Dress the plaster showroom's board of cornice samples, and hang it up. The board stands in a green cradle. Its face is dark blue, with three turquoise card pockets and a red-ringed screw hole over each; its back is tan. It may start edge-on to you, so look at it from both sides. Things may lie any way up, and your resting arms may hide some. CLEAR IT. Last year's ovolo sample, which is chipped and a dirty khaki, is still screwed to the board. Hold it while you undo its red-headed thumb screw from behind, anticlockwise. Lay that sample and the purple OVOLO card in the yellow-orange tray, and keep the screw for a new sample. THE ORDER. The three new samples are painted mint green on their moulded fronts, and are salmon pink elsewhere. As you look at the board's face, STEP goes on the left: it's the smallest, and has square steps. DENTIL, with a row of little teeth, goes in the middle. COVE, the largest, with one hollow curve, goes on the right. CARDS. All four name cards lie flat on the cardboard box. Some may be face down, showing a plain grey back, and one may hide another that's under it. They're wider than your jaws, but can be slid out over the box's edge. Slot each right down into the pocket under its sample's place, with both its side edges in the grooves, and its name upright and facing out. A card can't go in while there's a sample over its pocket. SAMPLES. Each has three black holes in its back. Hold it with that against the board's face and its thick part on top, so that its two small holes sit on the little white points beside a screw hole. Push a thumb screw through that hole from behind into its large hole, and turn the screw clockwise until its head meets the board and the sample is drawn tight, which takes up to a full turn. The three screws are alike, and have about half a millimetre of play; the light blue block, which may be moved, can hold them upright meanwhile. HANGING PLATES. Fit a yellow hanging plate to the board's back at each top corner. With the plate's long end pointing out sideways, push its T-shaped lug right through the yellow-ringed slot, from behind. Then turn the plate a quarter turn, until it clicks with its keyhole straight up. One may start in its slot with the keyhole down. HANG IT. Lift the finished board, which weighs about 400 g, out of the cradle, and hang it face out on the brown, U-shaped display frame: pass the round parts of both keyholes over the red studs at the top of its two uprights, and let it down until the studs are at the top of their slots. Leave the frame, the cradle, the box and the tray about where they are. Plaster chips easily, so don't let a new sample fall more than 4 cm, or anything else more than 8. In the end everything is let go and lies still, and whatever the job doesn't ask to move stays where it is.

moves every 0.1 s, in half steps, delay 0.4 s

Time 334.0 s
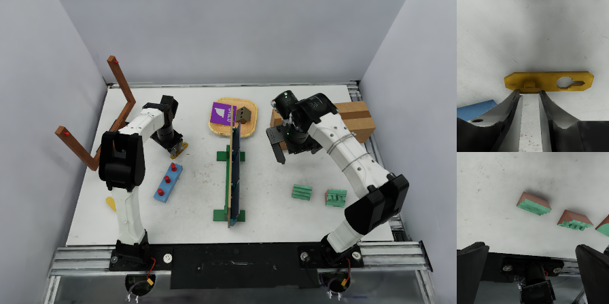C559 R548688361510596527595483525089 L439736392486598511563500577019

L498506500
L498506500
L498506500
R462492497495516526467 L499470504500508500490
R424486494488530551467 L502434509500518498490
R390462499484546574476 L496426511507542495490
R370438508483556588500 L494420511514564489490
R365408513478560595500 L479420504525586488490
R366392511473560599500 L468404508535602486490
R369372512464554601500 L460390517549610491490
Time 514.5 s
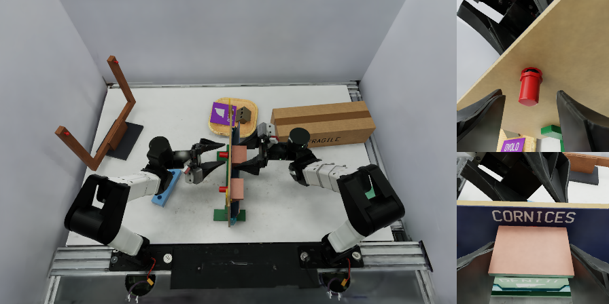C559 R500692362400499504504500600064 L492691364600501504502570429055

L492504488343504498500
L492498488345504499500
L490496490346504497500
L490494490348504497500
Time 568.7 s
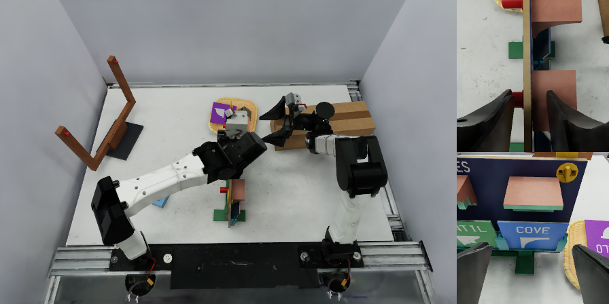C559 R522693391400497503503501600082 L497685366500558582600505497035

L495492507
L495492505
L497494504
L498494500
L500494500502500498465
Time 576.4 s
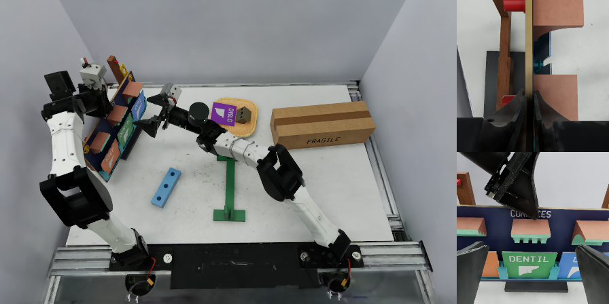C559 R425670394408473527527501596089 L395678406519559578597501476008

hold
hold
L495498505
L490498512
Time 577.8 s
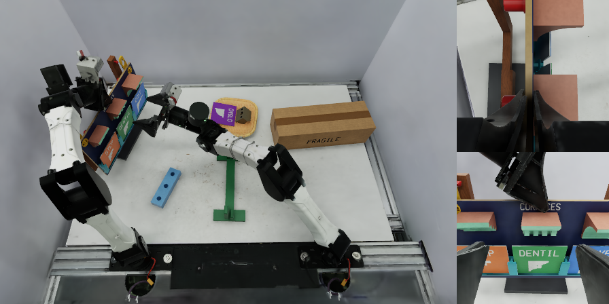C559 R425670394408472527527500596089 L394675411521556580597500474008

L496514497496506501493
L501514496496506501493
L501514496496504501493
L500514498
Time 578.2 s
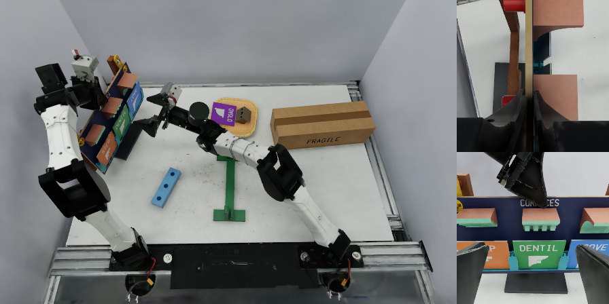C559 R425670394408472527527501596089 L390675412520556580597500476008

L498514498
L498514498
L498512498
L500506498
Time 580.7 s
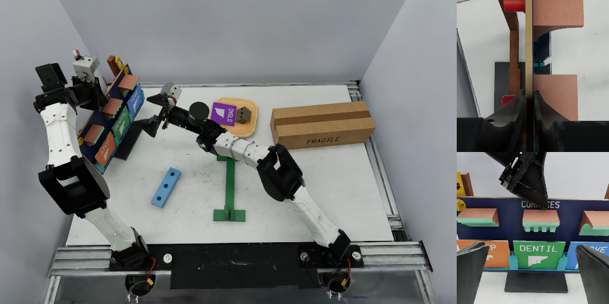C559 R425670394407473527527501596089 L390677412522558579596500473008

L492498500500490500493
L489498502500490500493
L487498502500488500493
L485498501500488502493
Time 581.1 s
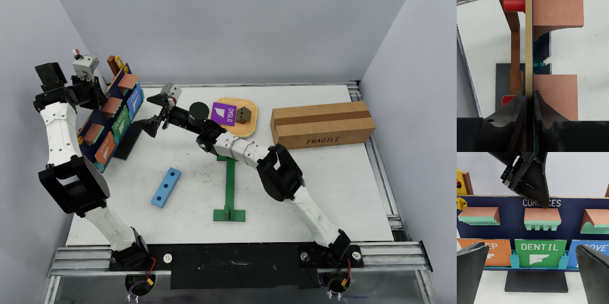C559 R425670394407473527527501596089 L389676413522558579596500473008

L485498503500486502493
L485498503500488502493
L485498503500488502493
L485496503500490502493
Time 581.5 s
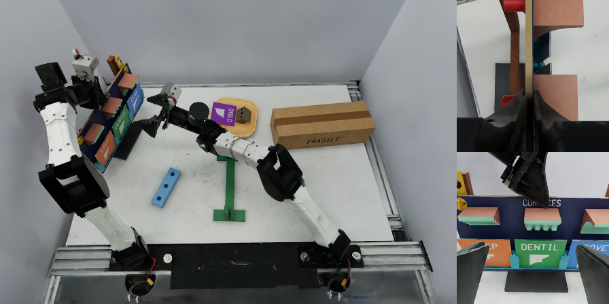C559 R425670394407473527527501596089 L390676413522558579597500474008

L487496504500490502493
L489496502502492502493
L491496502502494502493
L493496503
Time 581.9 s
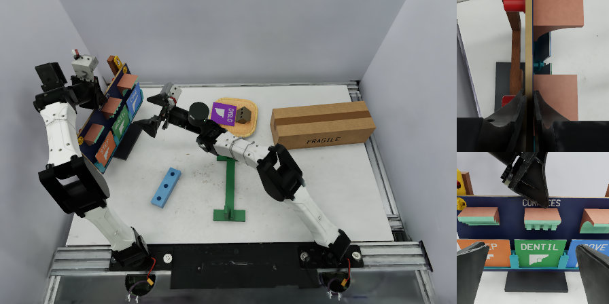C559 R425670394407473527527501596089 L389676413520558579597499476008

hold
hold
hold
L500498498
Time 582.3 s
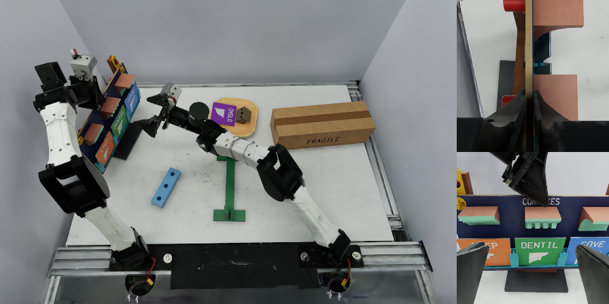C559 R425670394407473527527501596089 L387676413517558579598500479008

L499500496
L497500495502502500493
L497500493
L501500496
L501500496502506500493
L499500496502506500493
L499500496502506500493
L498500498502506498493
L498500498502506500493
L496500497502508500493
L496502497502508500493
L496502499502508500493
L498502500500508500493
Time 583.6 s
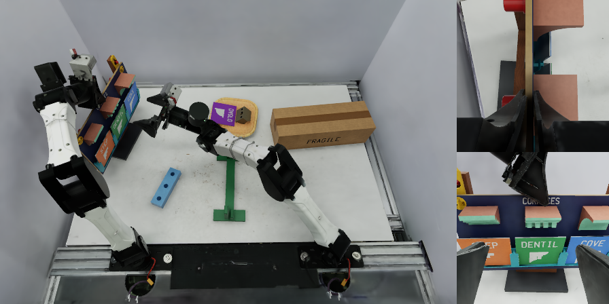C559 R425670394407473527527501596089 L387676413517558580598500479008

L498502500500508500493
L498502500500508500493
L496502499500508500493
L496502499500508500493
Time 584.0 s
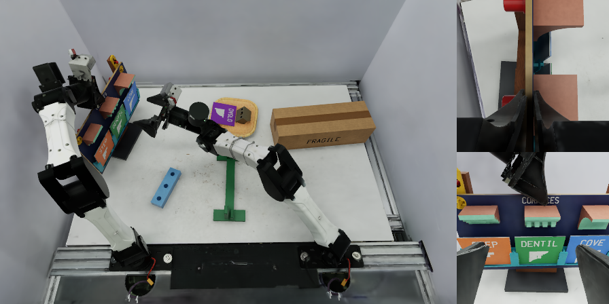C559 R425670394407473527527501596089 L387676413518558580598500478008

L498502498498506500493
L498502498498506498493
L498502498
L499504496498506498493
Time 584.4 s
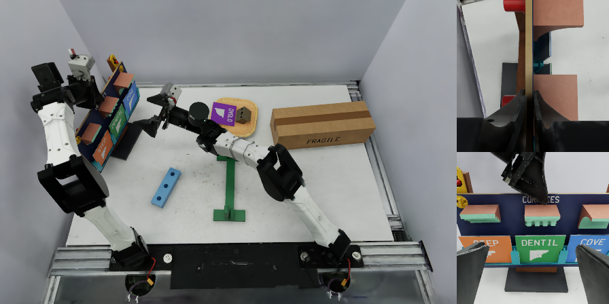C559 R425670394407473527527501596089 L386676414519557580597501476008

L501504496
L501504496
L501504496
L503504496
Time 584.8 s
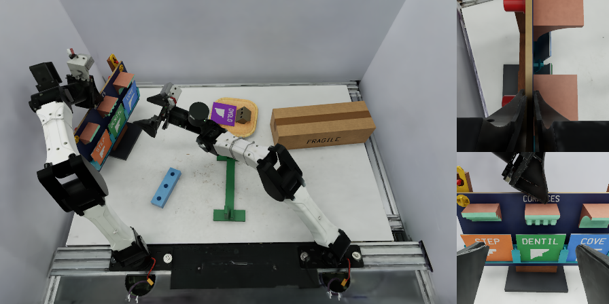C559 R425670394407473527527501596089 L386676414521556580597501474008

L503502496
L503502496
L503502496
L502504498
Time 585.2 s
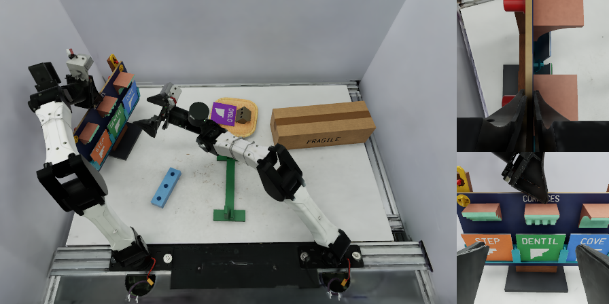C559 R425670394407473527527501596089 L385676414522556580596501473008

hold
hold
hold
L500502498
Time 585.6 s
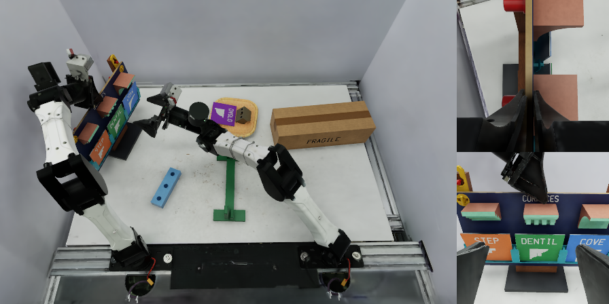C559 R425670394407473527527501596089 L385676414522557579596501473008

L499502496
L499504494498500500493
L497504493
L498504491
L498504491498498500493
L498504491
L496504491
L496504491
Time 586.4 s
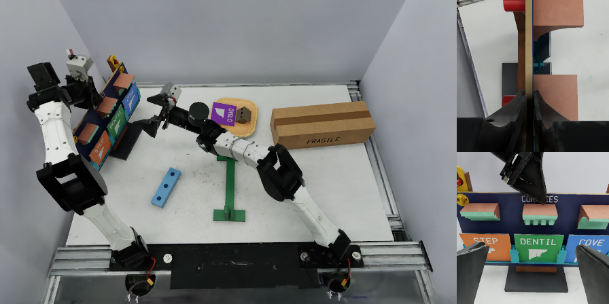C559 R425670394407473527527501596089 L385676413523557579596500472008

L498504491
L498504491
L498504491
L498504491
L498504491
L499500494
L501494496
L501492496
L501492496
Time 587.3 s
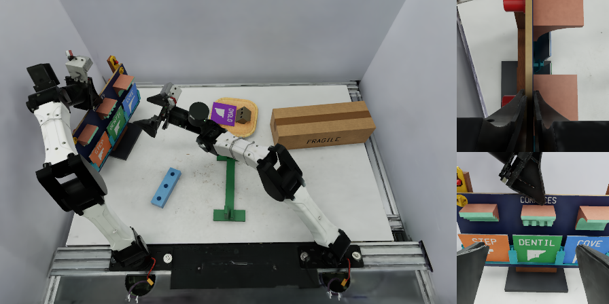C559 R425670394407473527527501596089 L385677412523558578596499473008

L502492498
L500494498
L500494498
L500496500
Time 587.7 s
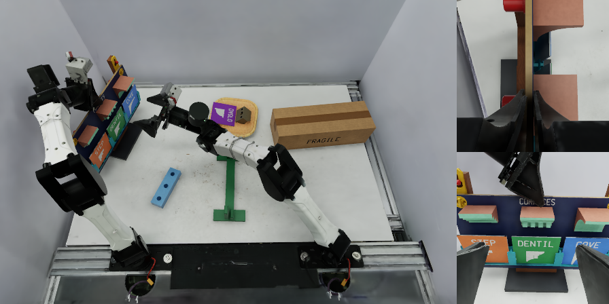C559 R425670394407473527527501596089 L385678412523558578596499473008

L500496500
hold
hold
hold
L501500504
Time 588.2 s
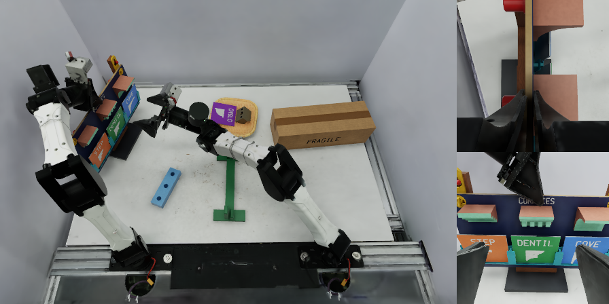C559 R425670394407473527527501596089 L385677412523558579596499473008

L501498506
L502498513
L503494517500500502493
L501500516
L499504514
L497510516
L497514516
L497518516
L497524516
L497528514
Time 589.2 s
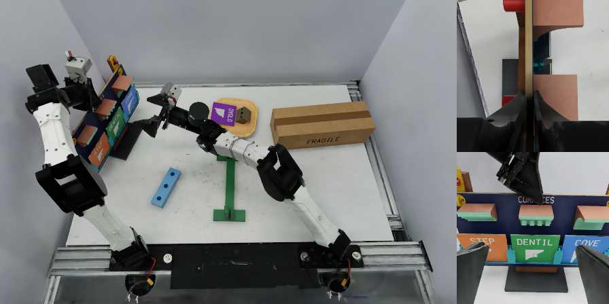C559 R425670394407473527527501596089 L384677412522558579596500473008

L498532512
L498528510
L499522506
L499516506
L499510506
L498510508
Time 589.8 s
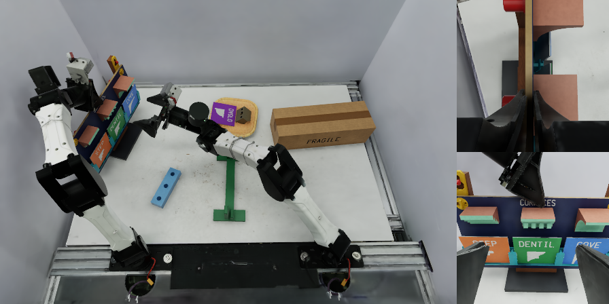C559 R425670394407473527527501596089 L385679412522557579596500473008

L498508508
L497508506
L497506506
L497506506
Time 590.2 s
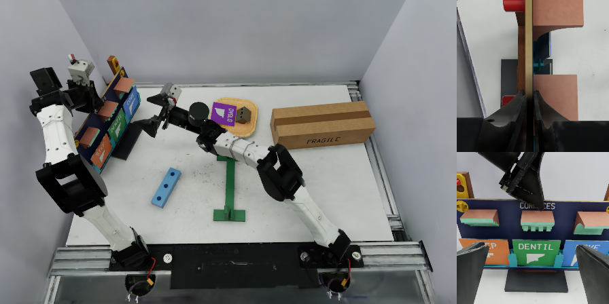C559 R425670394407473527527501596089 L385680412522558579596500473008

L497504506
L497504506
L497504504
L497504504
L497504504
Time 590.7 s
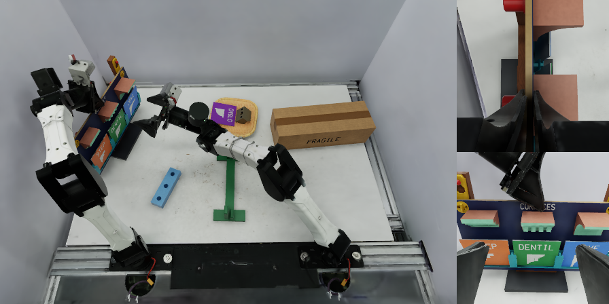C559 R425670394407473527527501596089 L385680412522558579596500473008

L497504504
L497502504
L497504504
L497502504
L497502504
L497502504
L497502504
L497502504
L497504506
L497504506
L499506506
L499506506
L499506504
L497506504
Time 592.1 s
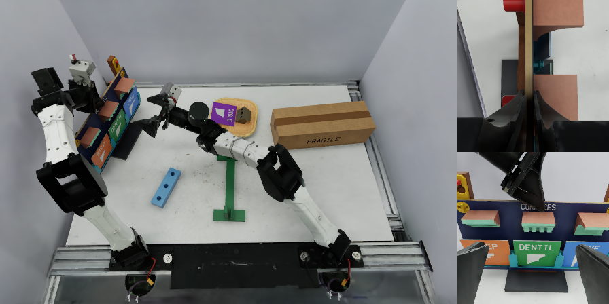C559 R425670394407473527527501596089 L385681413522558579596500473008

L497506504
L497506504
L497506504
L498506502
L498506502
L498506502
L498506502
L498506502
L498504502
L500504502
L500504502498500500527
L500504500498500500527
L500504498498500500524
L512512482489502494500
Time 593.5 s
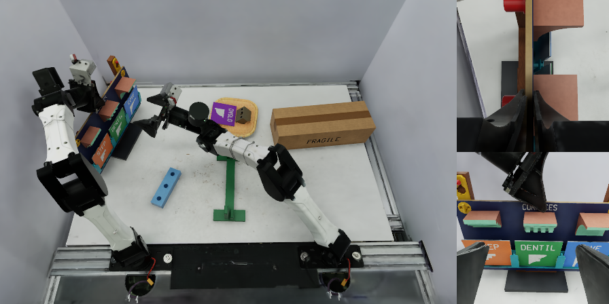C559 R425670394407473527527501596089 L385681414522557579596500473008

L517514477487502491500
L517514477487502491500
L515514476487502491500
L515514476487502491500
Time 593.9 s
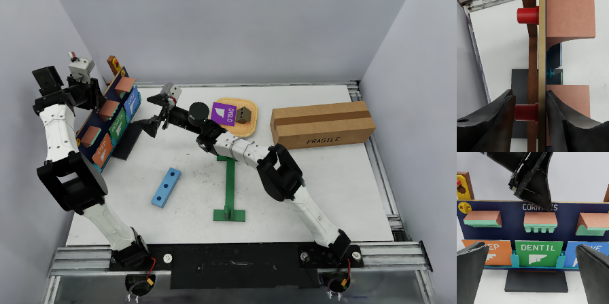C559 R425670394407473527527501596089 L383680417518554582597505475034

L514512478489502492500
L516514479489504492500
L519516477487504491500
L514496470489504492500
L510478461491504494500
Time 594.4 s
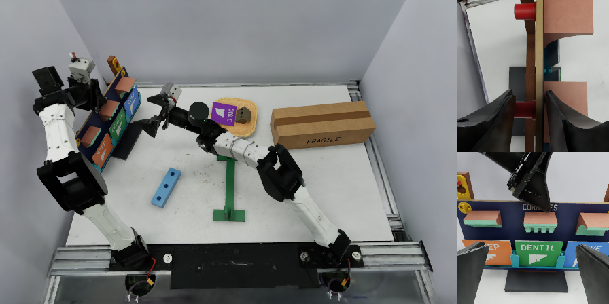C559 R425670394407473527527501596089 L383680416519556581597503475034

L504460456493504495500
L500446455
L489434459502500498500
L486428465506498501500
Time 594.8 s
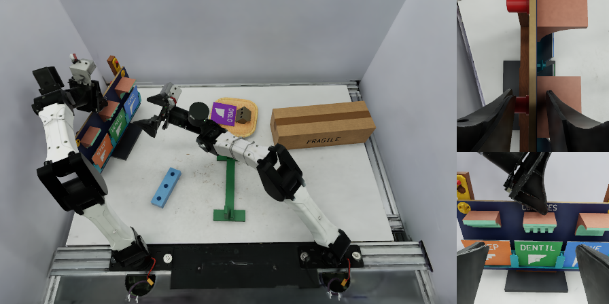C559 R425670394407473527527501596089 L385681413521559578596500473034

L493446472506500501500
L500464480
L505484485
L507488487
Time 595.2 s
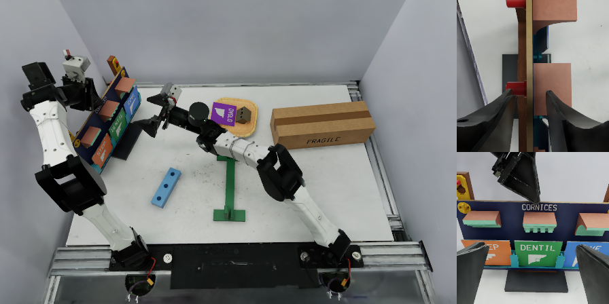C559 R425670394407473527527501596089 L383674409522560577596500473034

L504486489
L504484491
L504484491
L502486492
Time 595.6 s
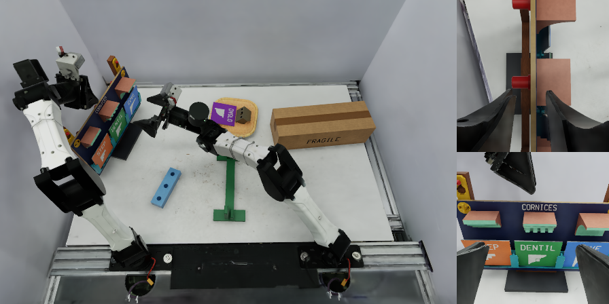C559 R425670394407473527527501596089 L382670408521559578596500473034

L501492496
L500502498
L500508502
L500508502
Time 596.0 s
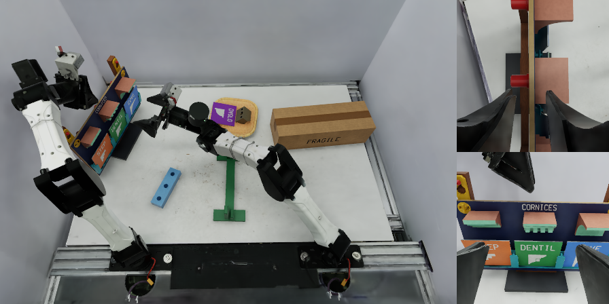C559 R425670394407473527527501596089 L383669407522558578596501473034

L500508502
L500508502
L500508502
L500508502
L500508502
L500508502
L500508502
L500508502
L500506502
L500504502
L500504502
hold
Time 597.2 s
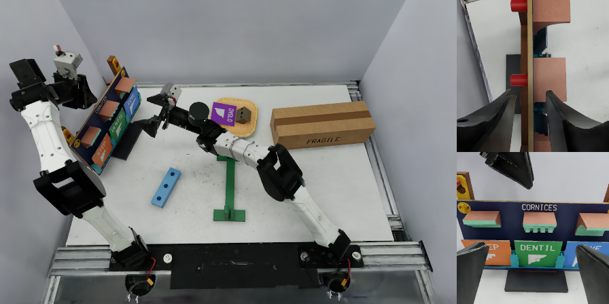C559 R425670394407473527527501596089 L383667406522558579596501473034

hold
hold
hold
hold
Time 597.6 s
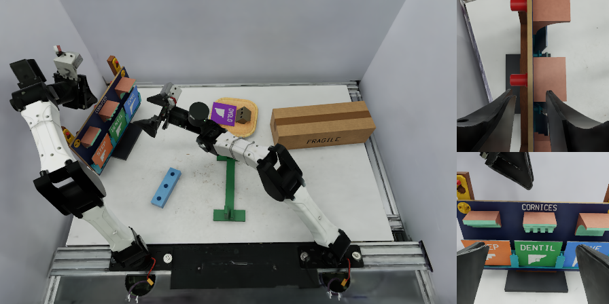C559 R425670394407473527527501596089 L383667406522558579596501473034

hold
hold
hold
hold
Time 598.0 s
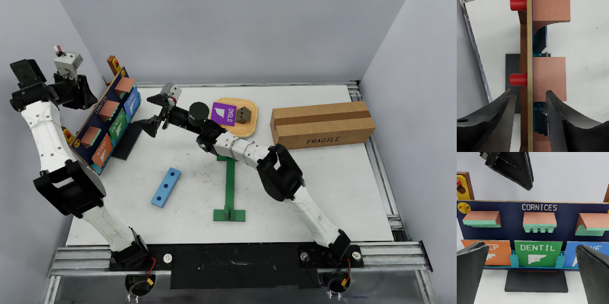C559 R425670394407473527527501596089 L383668406522558579596501473034

hold
hold
hold
hold
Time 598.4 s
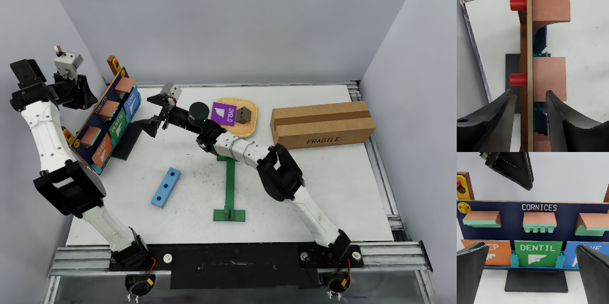C559 R425670394407473527527501596089 L383668406522558579596501473034

done
